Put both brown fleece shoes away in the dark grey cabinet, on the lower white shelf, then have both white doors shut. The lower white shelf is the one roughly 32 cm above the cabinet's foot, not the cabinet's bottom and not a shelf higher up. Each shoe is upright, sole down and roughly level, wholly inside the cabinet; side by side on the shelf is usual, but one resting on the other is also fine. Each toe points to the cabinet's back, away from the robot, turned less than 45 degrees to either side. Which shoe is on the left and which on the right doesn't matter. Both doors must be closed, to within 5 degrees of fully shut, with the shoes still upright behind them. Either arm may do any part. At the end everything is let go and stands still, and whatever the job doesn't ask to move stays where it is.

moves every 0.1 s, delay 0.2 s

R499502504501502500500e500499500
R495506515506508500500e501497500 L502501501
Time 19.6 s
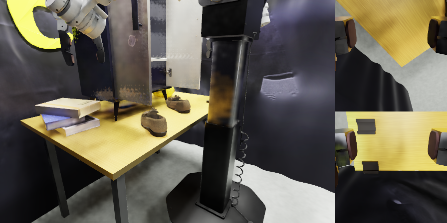C518 R567508604502600496421504561101e617452635 L422511435509599493597493524102e428467398

R493511530511515499500e502493501 L502501501
R492514545515521500500e504491501
R492514559520525501500e505490501
R495511570523527502500e505488501
R497505576525527504500e506487501
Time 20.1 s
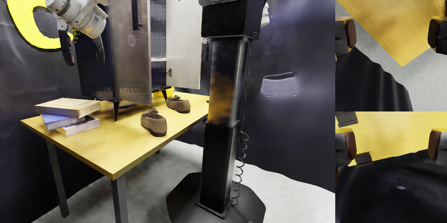C518 R564514623504598518443488581101e619450635 L422511435509599493597493524102e428467398

R500497579527525506500e507487501
R503488578527522508500e508487501
R504482570525518509500e508488501
R504479559522514508500e506490501
R502481544516510506500e503492500
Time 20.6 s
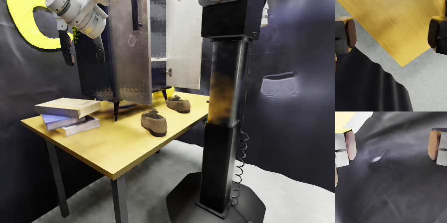C518 R564512662510581558486444581101e621444636 L422511435509599493597493524102e428467398

R501487526510505504500e502495500
R500494510504502502500e501497500
R499498502
R499498501
hold
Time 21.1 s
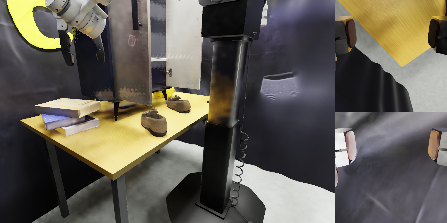C518 R565507675511572569497431572101e623442636 L422511435509599493597493524102e428467398

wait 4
R501501501e500501500
R504505504502501499500e499503500
R509511507503502497500e498506500
R513516509504503496500e497510499
R517520512506504495500e497514499
R520523514508503494500e497517499
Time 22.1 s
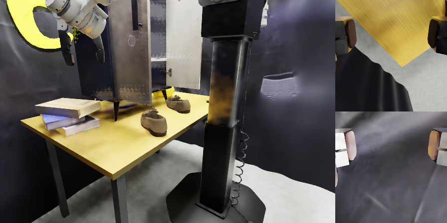C518 R568509678515568572497428569101e623444636 L422511435509599493597493524102e428467398

R523525514510503494500e498520498
R525526514511503493500e498522497
R526526513512501492500e499525496
R525526512513499493500e501527496
R523525510514497493500e502528495
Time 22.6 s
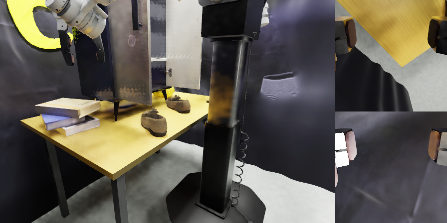C518 R580521687526550583493416554101e622455634 L422511435509599493597493524102e428467398

R519524507514495493500e502530493
R514523503514492494500e503531492
R509523497514489496500e505531491
R503524490513486497500e506533489
R497525482511484498500e507533488
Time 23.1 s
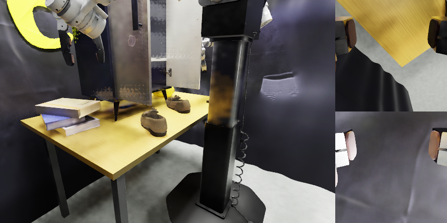C518 R588532690519523595481406527101e624470631 L422511435509599493597493524102e428467398

R491527474509481500500e508533486
R487529465507479501500e510532485
R485531455504477502500e511532484
R482532445500476504500e513530484
R482532435497476506500e514529482
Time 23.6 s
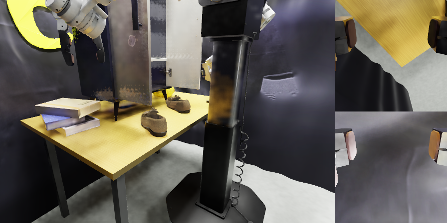C518 R582544676484506598479402503101e629486624 L422511435509599493597493524102e428467398

R485532427494476507500e515528481
R489531419491476507500e515526481
R493527414488476508500e516524481
R497522410486478509500e516522481
R502517409484480509500e516521480
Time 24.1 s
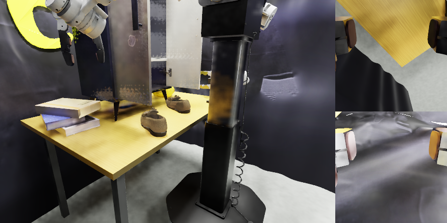C518 R574559637441511580492401508101e636499615 L422511435509599493597493524102e428467398

R506512410482481508500e516518482
R509505414482483508500e515515483
R512499420482486508500e515514483
R514496426481488507500e514512484
R515492435482489506500e512510487
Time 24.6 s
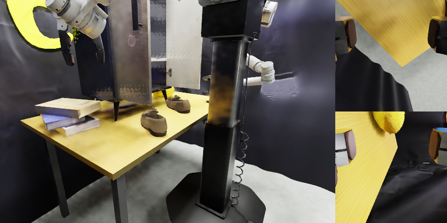C518 R577562592417520552502408538101e644508606 L422511435509599493597493524102e428467398

R514490444485491505500e510508488
R512490454487493504500e509507489
R511491464489495503500e507505492
R508492475492496502500e505504494
R505495486495498501500e503502497
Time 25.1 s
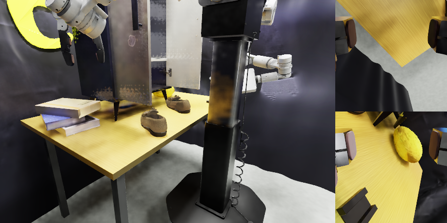C518 R583557565408523533502421562101e649512600 L422511435509599493597493524102e428467398

R502498495e501501499
hold
hold
hold
hold
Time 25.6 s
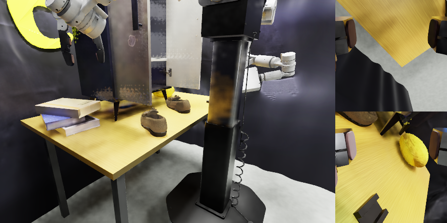C518 R584556561408524530502424565101e650515596 L422511435509599493597493524102e428467398

R494501493500500502500e500504495
R480502476498500506500e499512481
R463503456497500511500e498522464
R449503442496502514500e497528447
R441503437496504515500e497529434
R438504440497505512500e496525428
R441508449499507508500e496519428
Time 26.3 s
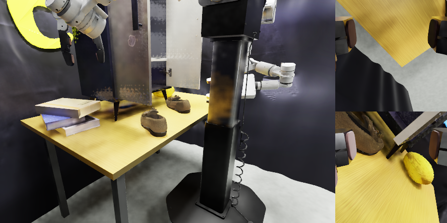C518 R564558537405507531517430569101e649523579 L422511435509599493597493524102e428467398

R450511461499507504500e496512433
R463512473499506501500e496506447
R478509486499504500500e497502467
R491504495e499501485
R498500498
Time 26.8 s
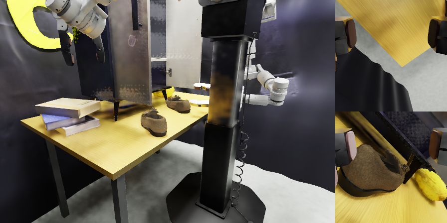C518 R541562518408500540529433568101e648530551 L422511435509599493597493524102e428467398

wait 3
L499502499e500501499
L498507496498497500500e501504498
L496514492496494501500e502509496
L494522487495491501500e503514493
L492529481493488501500e504519490
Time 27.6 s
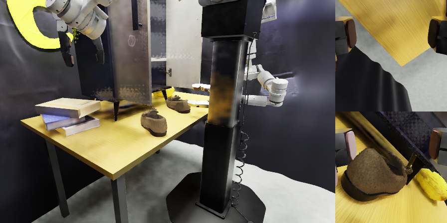C518 R540563518408500540530433568101e648530548 L421514433509599491596494528102e428470397

L491535475491486502500e506522488
L490541469489485504500e508525486
L490545463487484505500e509527484
L490547456486483506500e511529481
L491548449484483508500e514530479
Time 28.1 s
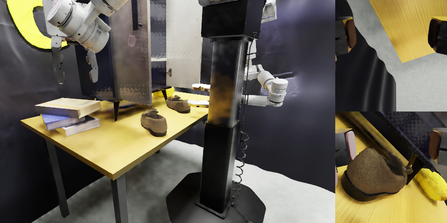C518 R540563518408500540530433568101e648530548 L416533419507597476585507552102e432481391

L492549442483483509500e516531477
L493547436482484511500e518531474
L495544430480485513500e520531472
L496539427480487514500e523529470
L497533424480490516500e525528468
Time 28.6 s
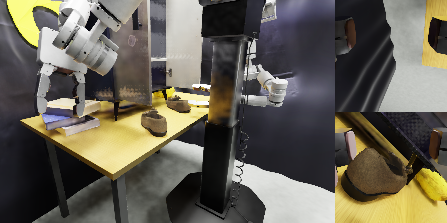C518 R540563518408500540530433568101e648530548 L410557389500586449560541569102e441496378

L498526423479493517500e527526466
L498519425479496518500e529523466
L499513429481500518500e530521464
L499507435482503518500e532517463
L499501443483506518500e532514464
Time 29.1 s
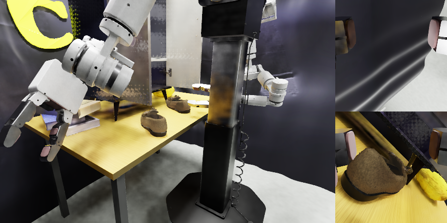C518 R540563518408500540530433568101e648530548 L408568350483559421531579552102e455509361

L500497451485509518500e532511463
L501495460487512516500e532507463
L503494470489515515500e531503464
L505494480491517513500e530500465
L507496488493518511500e530498467
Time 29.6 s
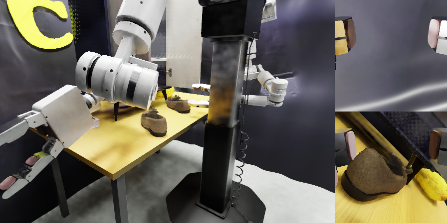C518 R540563518408500540530433568101e648530548 L407566328453527416507596527102e471514343

L510497496496519509500e528496469
L514499503498519507500e526493470
L517501508499519505500e524492473
L519503511500518503500e522491475
L522504513502517501500e520490477
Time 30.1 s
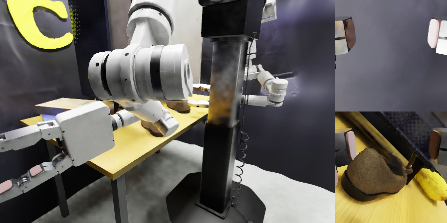C518 R540563518408500540530433568101e648530548 L411564328424512436498598521102e485512327

L523504515503516500500e518489479
L524504515503514499500e516490482
L523504513503512499500e513491486
L521504512503510499500e510492488
L517503510503508498500e508493491
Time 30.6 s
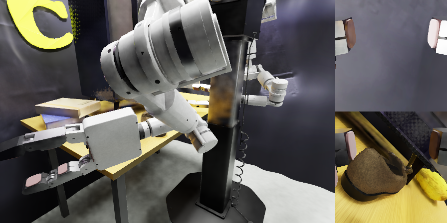C518 R540563518408500540530433568101e648530548 L422566336409514460503596526102e494507317

L513503507502506498500e506494493
L508502503501503499500e504497496
L503501501e502500499
hold
hold
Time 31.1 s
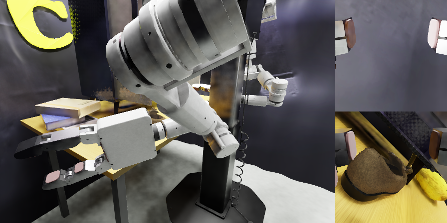C518 R540563518408500540530433568101e648530548 L428567339406516469507595529102e497505314

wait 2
L499499503501501501500e501500500
L497498513506504503500e501500500
L494497527512507505500e500499499
L493495541517511507500e500499499
L495492553521515508500e501498498
L500490563525518507500e501497497
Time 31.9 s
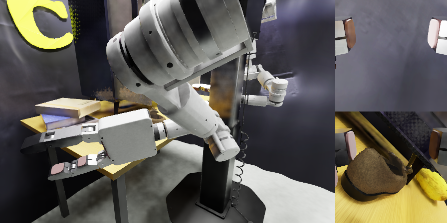C518 R540563518408500540530433568101e648530548 L425566351403514482504590544102e497504313

L508489572527521505500e500497497
L519488579528524503500e500497497
L532489582528527500500e500497497
L545491580526529497500e500496497
L558494576524530494500e500496497
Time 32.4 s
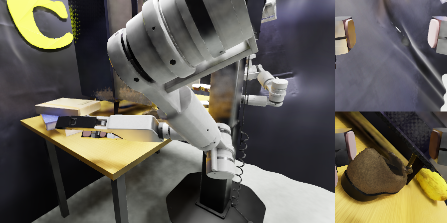C518 R540563518408500540530433568101e648530548 L433559391404503528525557578102e497504312

L569498568521530491500e500497497
L577502558518530489500e500497497
L580505546514528488500e500497497
L579508534510525488500e501498498
L572510523507522489500e501498498
